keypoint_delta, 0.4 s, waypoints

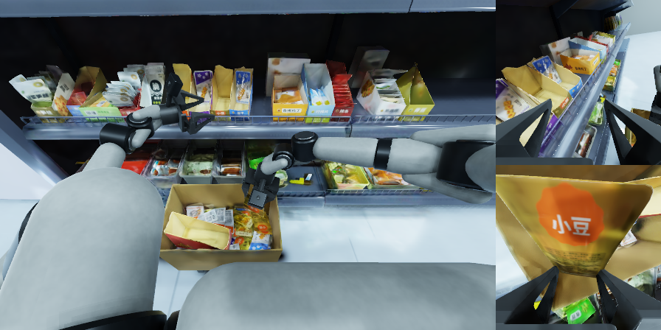R 18 521 350, -25 96 -14, -94 -21 27, 57. L -133 297 531, 84 15 52, 48 22 -85, 81. Base. Camera 391, -1 72 70, 100 1 0

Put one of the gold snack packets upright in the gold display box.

R513484503471495487486489497 L506525462503491489510491493 B500500500
